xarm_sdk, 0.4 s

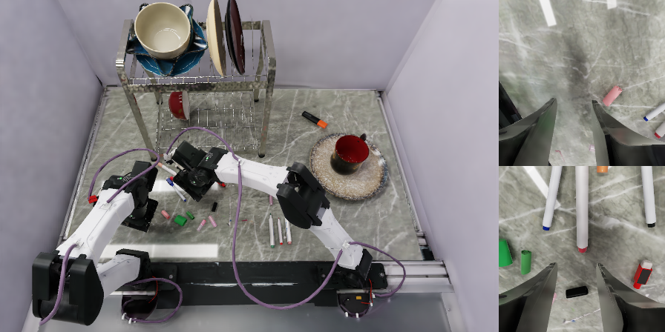R 263 160 46, 22 40 -89, 84 -54 -4, 45. L 152 305 65, 8 32 -94, 97 -23 0, 39. Camera -172 20 956, 50 -3 -87, -1 -100 2
right.set_servo_cartesian([262.5, 159.7, 45.9, -177.4, -26.7, 55.8])
right.set_gripper_position(434)
left.set_servo_cartesian([151.8, 304.6, 65.0, 180.0, -19.4, 76.9])
left.set_gripper_position(376)

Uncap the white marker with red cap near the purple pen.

right.set_servo_cartesian([275.0, 174.2, 42.3, -180.3, -29.9, 57.3])
right.set_gripper_position(437)
left.set_servo_cartesian([151.8, 304.9, 65.1, 180.0, -19.4, 76.9])
left.set_gripper_position(377)
